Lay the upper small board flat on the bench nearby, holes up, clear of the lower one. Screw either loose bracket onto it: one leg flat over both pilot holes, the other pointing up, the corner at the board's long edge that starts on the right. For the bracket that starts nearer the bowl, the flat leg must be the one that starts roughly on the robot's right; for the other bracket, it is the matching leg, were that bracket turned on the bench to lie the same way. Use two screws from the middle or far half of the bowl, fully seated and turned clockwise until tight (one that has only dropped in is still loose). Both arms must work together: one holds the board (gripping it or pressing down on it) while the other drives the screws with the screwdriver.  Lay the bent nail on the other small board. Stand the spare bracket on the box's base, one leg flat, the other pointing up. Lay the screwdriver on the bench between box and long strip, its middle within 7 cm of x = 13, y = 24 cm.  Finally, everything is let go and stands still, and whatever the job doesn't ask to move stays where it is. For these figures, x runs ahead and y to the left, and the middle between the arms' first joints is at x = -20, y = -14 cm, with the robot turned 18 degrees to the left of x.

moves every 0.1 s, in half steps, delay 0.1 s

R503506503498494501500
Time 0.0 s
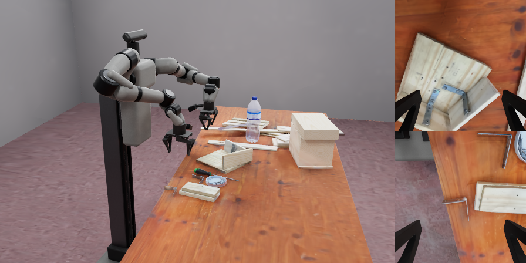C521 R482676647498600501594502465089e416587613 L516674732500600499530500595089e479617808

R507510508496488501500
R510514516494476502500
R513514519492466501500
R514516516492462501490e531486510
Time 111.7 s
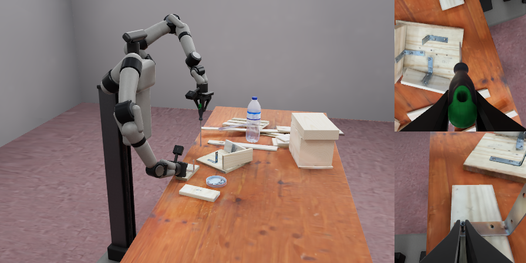C521 R486708679534536587593500463005e432618619 L507647717500600500421500561025e468546779

hold
R503500501
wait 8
R500502500
R500504500
R499504498
hold
hold
hold
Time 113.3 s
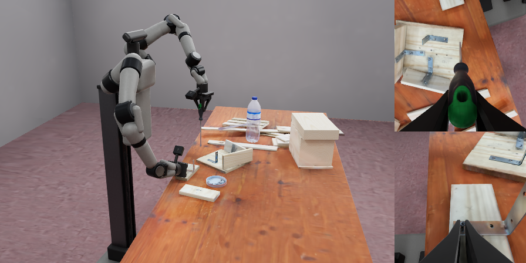C521 R486708679535536587593500463005e432619620 L507647717500600500421500561025e468546779

hold
R500500500500500500514
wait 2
R500500500500500500492
R500500500500500500491
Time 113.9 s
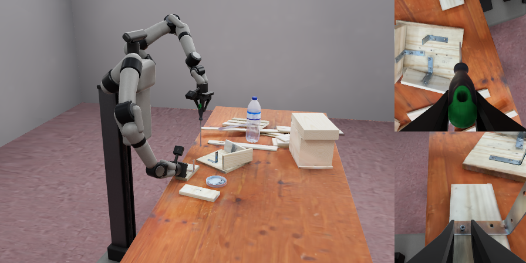C521 R486708679535536587593500463014e432619620 L507647717500600500421500561025e468546779

R500500500500500500495
hold
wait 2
R500500500500500500505
R500500500500500500505
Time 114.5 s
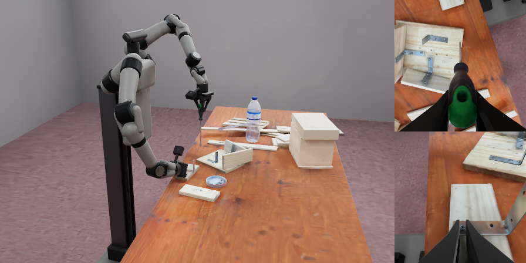C521 R486708679535536587593500463008e432619620 L507647717500600500421500561025e468546779

hold
hold
hold
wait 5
R500500500500500500490
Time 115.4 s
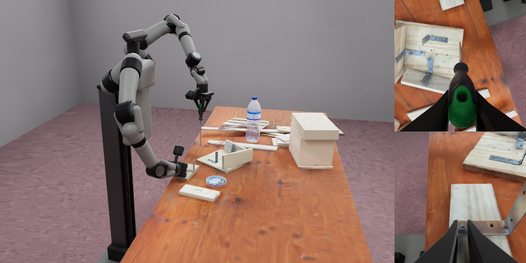C521 R486708679535536587593500463010e432619620 L507647717500600500421500561025e468546779

R500500500500500500490
R500500500500500500495
R500500500500500500495
R500500500500500500495
hold
hold
hold
hold
R501500502
R503500501
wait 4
R501502502
R501504502
hold
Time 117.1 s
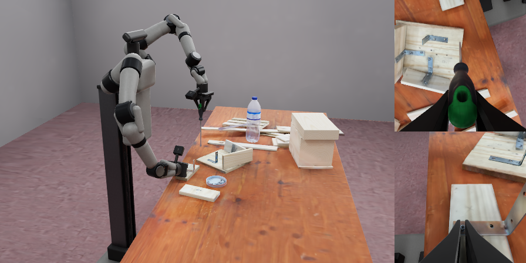C521 R486708679535536587593500463005e432619620 L507647717500600500421500561025e468546779

hold
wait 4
R497502499500500500514
hold
hold
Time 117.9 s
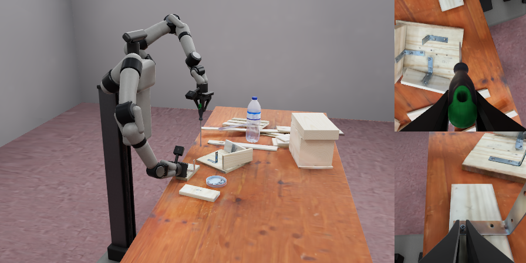C521 R486709679535536587593500463016e432619620 L507647717500600500421500561025e468546779

R502498499500500500492
R502496499500500500491
R502496499500500500495
hold
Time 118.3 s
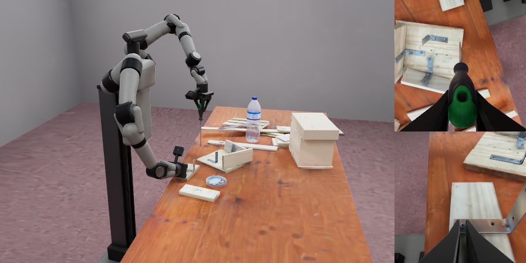C521 R486709679535536587593500463006e432620620 L507647717500600500421500561025e468546779

hold
hold
R500500500500500500505
R500500500500500500505
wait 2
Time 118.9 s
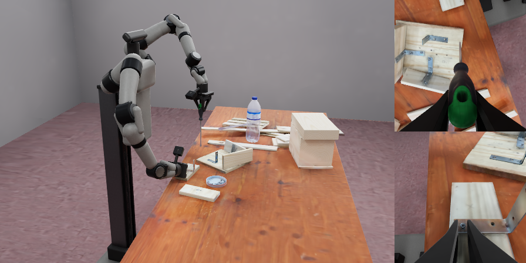C521 R486709679535536587593500463010e432620620 L507647717500600500421500561025e468546779

hold
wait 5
R500500500500500500490
R500500500500500500490
hold
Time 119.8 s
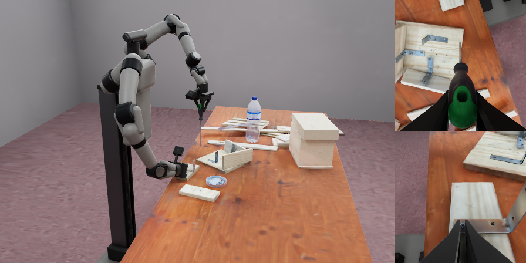C521 R486709679535536587593500463005e432620620 L507647717500600500421500561025e468546779

hold
hold
hold
hold
hold
hold
R501502502
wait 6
R501504502
hold
hold
hold
hold
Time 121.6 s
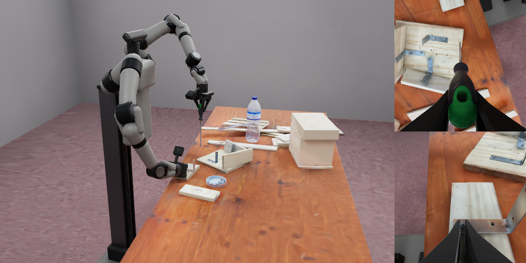C521 R486709679534535587593500463005e432620620 L507647717500600500421500561025e468546779

R502500499500500500514
hold
hold
R500500500500500500492
R500500500500500500491
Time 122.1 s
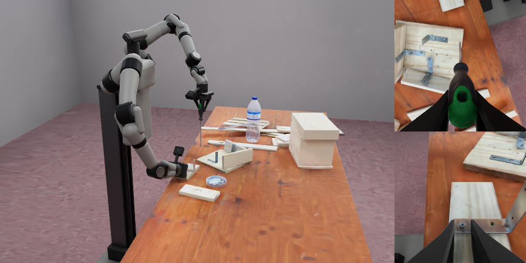C521 R486709679534535587593500463013e432620620 L507647717500600500421500561025e468546779

R500500500500500500495
hold
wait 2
R500500500500500500506
R500500500500500500506
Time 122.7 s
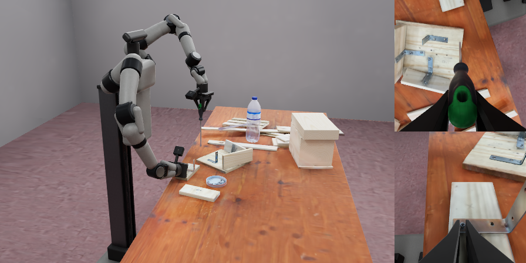C521 R486709679534535587593500463008e432620620 L507647717500600500421500561025e468546779

hold
hold
hold
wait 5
R500500500500500500489
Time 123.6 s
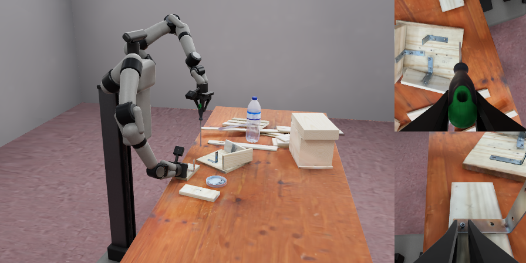C521 R486709679534535587593500463011e432620620 L507647717500600500421500561025e468546779

R500500500500500500489
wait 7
R503500501
R503500503
hold
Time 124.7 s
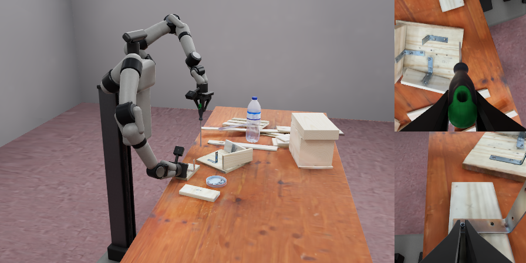C521 R487709680534535587593500463005e432620620 L507647717500600500421500561025e468546779

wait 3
R500502500
R500504500
hold
hold
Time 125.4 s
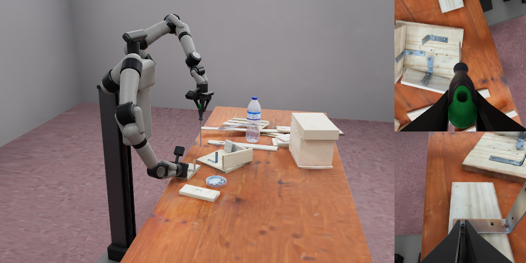C521 R487709680535535587593500463005e433620620 L507647717500600500421500561025e468546779

R497504499
R497502499
R497502499
R497504499
R497502499
hold
R497498499
R496494501
R498494501
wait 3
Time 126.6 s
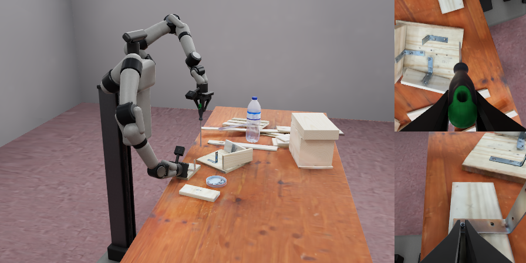C521 R487709680534535587593500463005e433620620 L507647717500600500421500561025e468546779

hold
hold
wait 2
R499500498500500500514
hold
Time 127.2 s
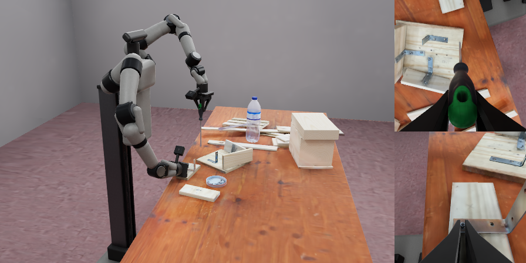C521 R487709680534535587593500463006e433620620 L507647717500600500421500561025e468546779

hold
R500500500500500500492
R500500500500500500491
R500500500500500500495
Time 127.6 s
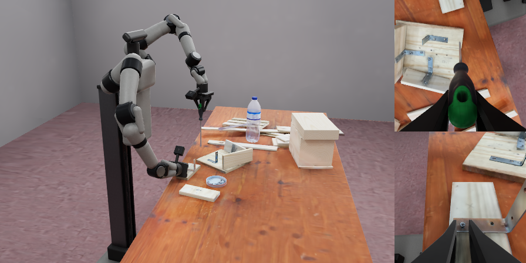C521 R487709680534536587593500463006e432620620 L507647717500600500421500561025e468546779

hold
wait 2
R500500500500500500506
R500500500500500500506
hold
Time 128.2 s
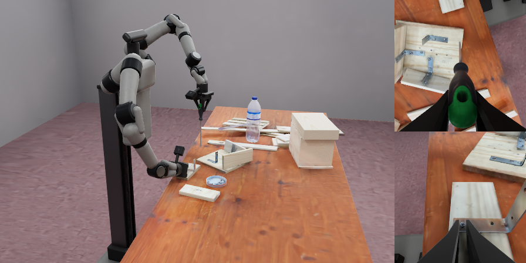C521 R487709680534536587593500463010e432620620 L507647717500600500421500561025e468546779

hold
hold
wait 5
R500500500500500500489
R500500500500500500489
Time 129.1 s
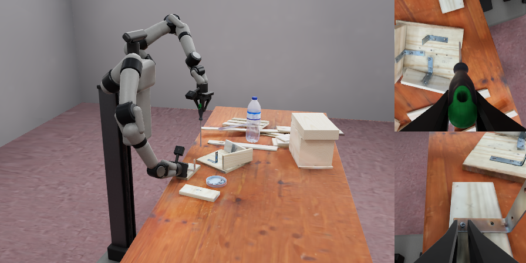C521 R487709680534536587593500463002e432620620 L507647717500600500421500561025e468546779

hold
hold
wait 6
R500492500
R500484500
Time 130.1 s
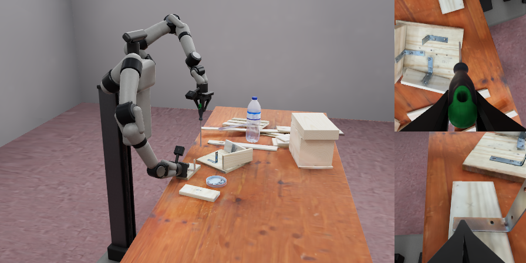C521 R487709680534536587593500463000e432619620 L507647717500600500421500561025e468546779

R503486503
R508492504
R507496508
R506498511
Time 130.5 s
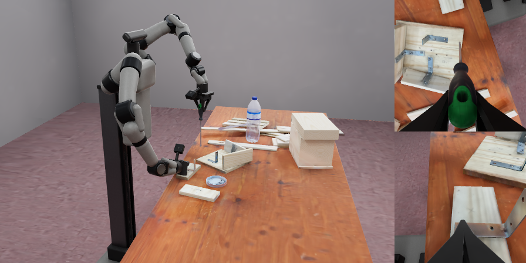C521 R487707681534536587593500464000e432618619 L507647717500600500421500561025e468546779

R505502507
R503506503
R504504505
R505500507
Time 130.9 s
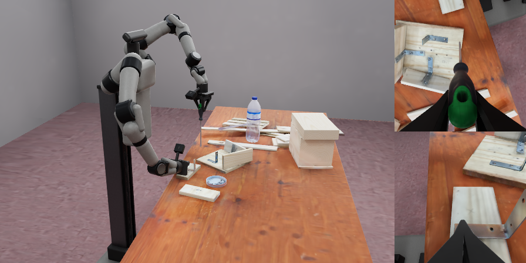C521 R487707681534536587593500463000e432618619 L507647717500600500421500561025e468546779

R504500505
R504500505
R502500506
R504500505
R503500503
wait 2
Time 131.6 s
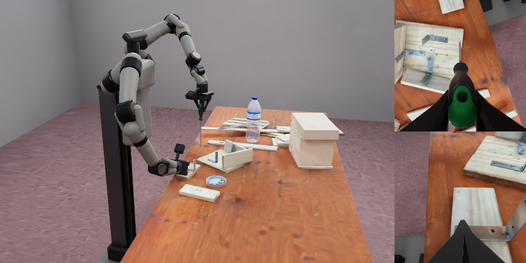C521 R487707682534536587593500464000e433618620 L507647717500600500421500561025e468546779

hold
R500502500
R502504499
R502504499
R504502501
R500500500
R500500500
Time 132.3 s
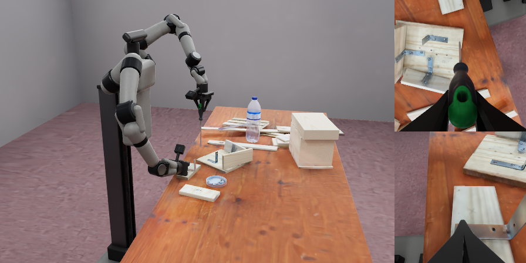C521 R487708682534536587593500464000e433619620 L507647717500600500421500561025e468546779

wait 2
R500496500
R500494500
R502496499500500500514
R504496501500500500513
R504498499500500500511
R503498497
R503502497
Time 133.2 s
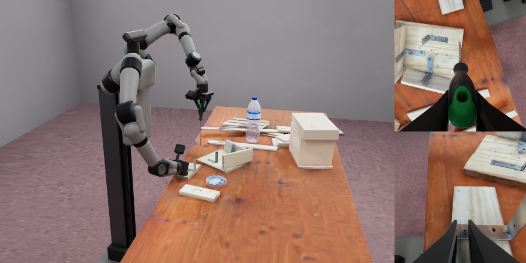C521 R487708682534536587593500463012e433619620 L507647717500600500421500561025e468546779

R504504499
R504504499
R501506502
R499504503
hold
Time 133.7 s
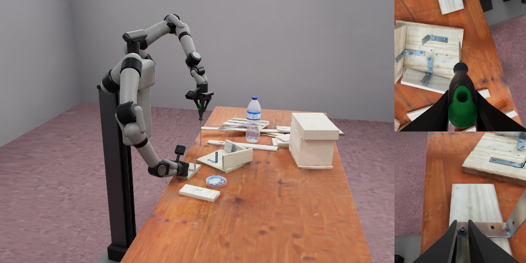C521 R488709682534536587593500463012e433620620 L507647717500600500421500561025e468546779

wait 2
R506498498
R508498497
R509498497
R508498499
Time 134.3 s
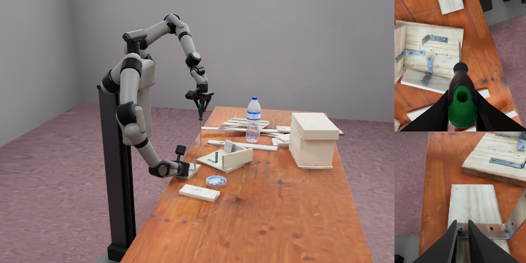C521 R488709682534536587593500464012e433620621 L507647717500600500421500561025e468546779

R506498498
R504498499
R500500500
R496500501
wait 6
R497500499
R496500499
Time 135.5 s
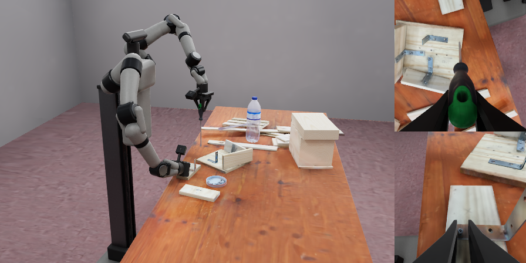C521 R489709682534536587593500463012e434620621 L507647717500600500421500561025e468546779

R496500501500500500496
R496500499
R496500499
R496502499
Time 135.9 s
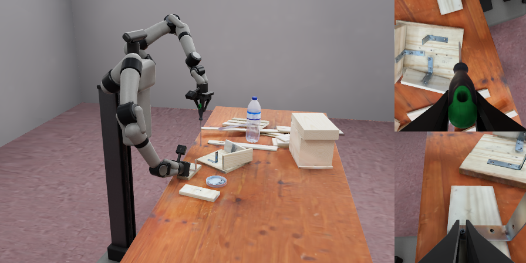C521 R489709682535536587593500463007e434620621 L507647717500600500421500561025e468546779

R494502500
R496502499
R497500499498500501493
R498500501500500500493
R498500501500500500495
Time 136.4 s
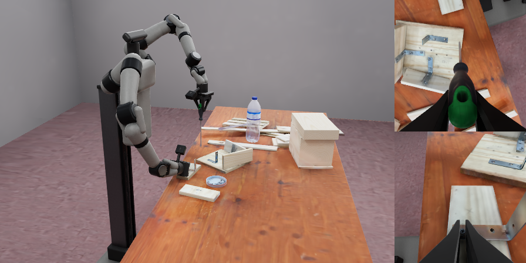C521 R488709682534536587593500463006e433620620 L507647717500600500421500561025e468546779

R502500499500500500495
R504500499500500500495
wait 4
R499498503
R497496503
R500492500
R497490499
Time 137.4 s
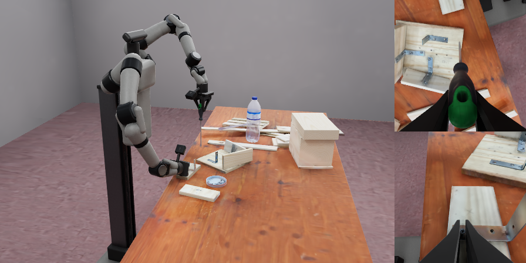C521 R488708683534535587593500463006e433620620 L507647717500600500421500561025e468546779

R499492496
R499494496
R499496496
R501498496
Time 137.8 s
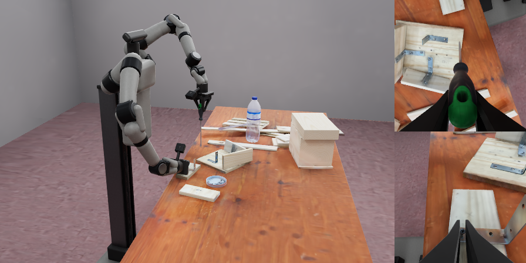C521 R488706683534535587593500464006e433618620 L507647717500600500421500561025e468546779

R501500496
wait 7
R500496500
R502492499
R500488500496500495495
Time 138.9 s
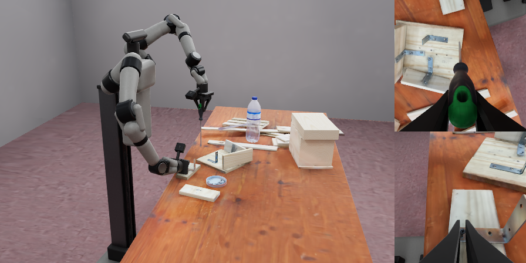C521 R488706682534536587593500463006e433617619 L507647717500600500421500561025e468546779

R498486501492500490495
R494486502490498484495
R494488502490498482495
R497492503494498489495
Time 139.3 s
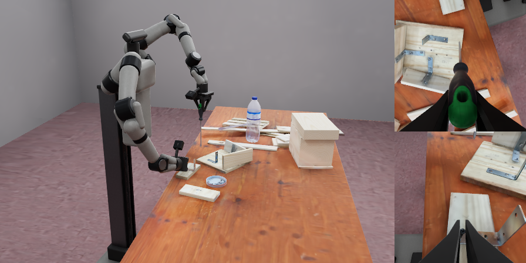C521 R488703682538537585592491463006e432615619 L507647717500600500421500561025e468546779

R499498503
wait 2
R501496504
R506494506
R506496504
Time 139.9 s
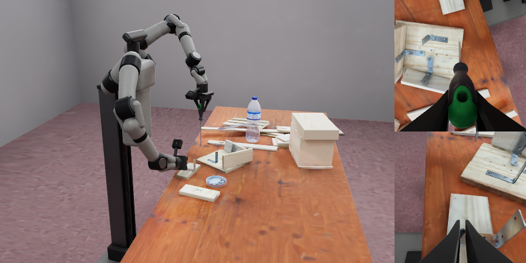C521 R488702683539538584592488463006e432614618 L507647717500600500421500561025e468546779

R501498504
R498502505
R496504506
R498508505
R498508505
R498508505
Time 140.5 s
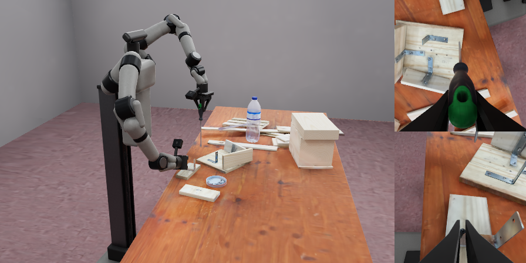C521 R488703682539538584592488463006e432614619 L507647717500600500421500561025e468546779

R498506507
R501504508
R501500508
R500500506
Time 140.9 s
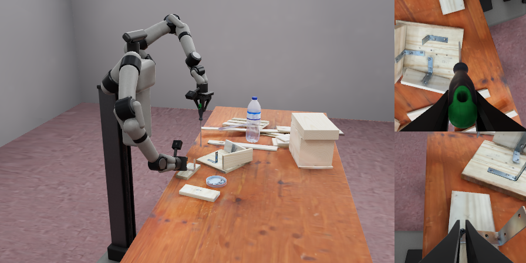C521 R487704683538538584592488464006e432614619 L507647717500600500421500561025e468546779

R500500506
R500500506
R499500504
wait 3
R506496500
R508492499
R506494498
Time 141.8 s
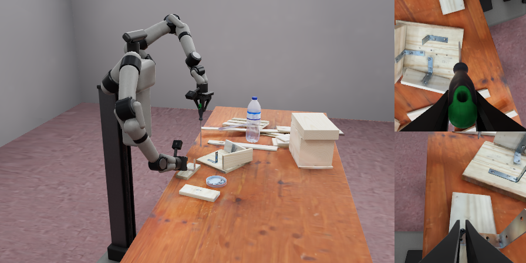C521 R487704683538538584592488464006e433615619 L507647717500600500421500561025e468546779

R504498499
R500500500
R496502501
R498506501
R500506500
R499506503
R499504503
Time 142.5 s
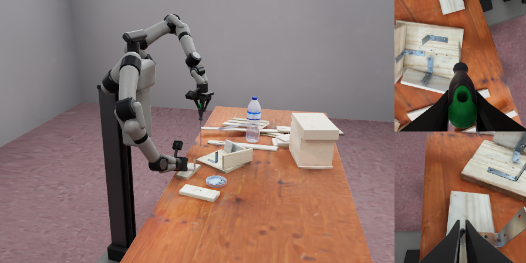C521 R488705683538538584592488464006e433615619 L507647717500600500421500561025e468546779

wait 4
R498500501
R496500501
R498502501
R498504501
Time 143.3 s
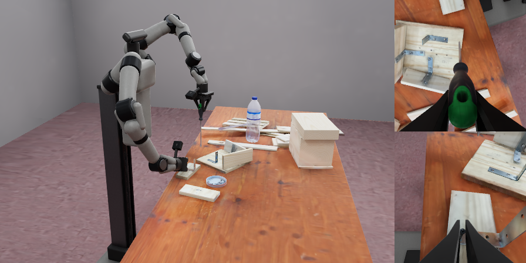C521 R488705683538538584592488464006e433616619 L507647717500600500421500561025e468546779

R498506501
R498506501
R498506501
R500504500
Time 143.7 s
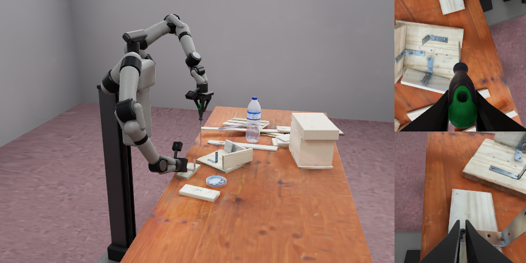C521 R487706683538538584592488464006e433617619 L507647717500600500421500561025e468546779

R500504500
R500504500
R498506501
R498506501
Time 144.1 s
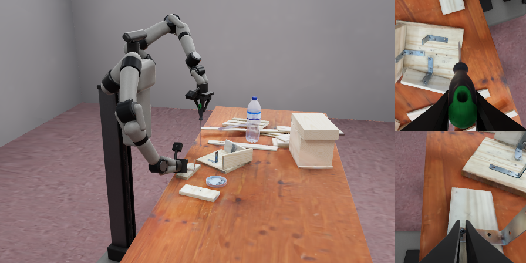C521 R487707683538538584592488464006e433617620 L507647717500600500421500561025e468546779

hold
hold
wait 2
R500500500500500500514
hold
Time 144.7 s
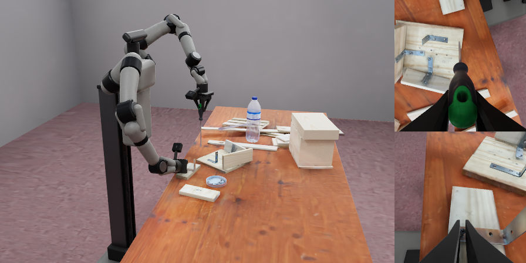C521 R487707683538538584592488464006e433618620 L507647717500600500421500561025e468546779

hold
R500500500500500500491
R500500500500500500490
R500500500500500500495
